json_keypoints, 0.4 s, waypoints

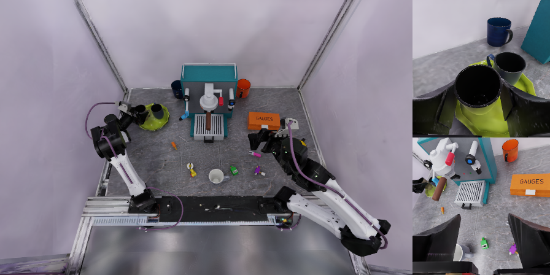R 217 -178 288, 93 27 -24, 19 -93 -31, 84. L 501 403 93, 87 -49 0, -49 -87 0, 64. Camera -171 29 951, 50 1 -87, 0 -100 -1
{"right": {"points": [105.6, -210.1, 317.3, 207.5, -129.2, 304.1, 227.2, -226.1, 271.9]}, "left": {"points": [396.2, 462.3, 92.1, 479.9, 366.6, 92.8, 521.3, 439.7, 92.6]}}

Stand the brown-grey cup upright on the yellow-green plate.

{"right": {"points": [105.6, -210.0, 317.2, 207.4, -129.0, 303.9, 227.2, -225.9, 271.7]}, "left": {"points": [395.2, 462.2, 73.3, 489.0, 384.2, 73.5, 510.4, 422.0, 73.0]}}
